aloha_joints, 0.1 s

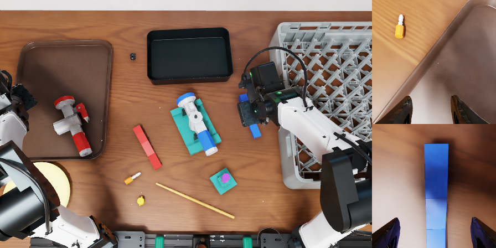R joints 17 103 63 -32 1 0, 367 -148 55, 30 7 -95, 28 -96 2, 59. L joints 34 104 61 -4 -2 -3, 386 527 105, 55 43 -71, 61 -79 0, 32. Camera 29 38 898, 34 1 -94, 1 -100 0
[0.597, 1.812, 1.070, -0.067, -0.029, -0.044, 0.35, 0.303, 1.801, 1.104, -0.564, 0.021, 0.003, 0.66]

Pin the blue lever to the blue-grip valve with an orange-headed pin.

[0.663, 1.892, 1.183, -0.029, 0.050, 0.019, 0.35, 0.303, 1.801, 1.104, -0.564, 0.021, 0.003, 0.66]
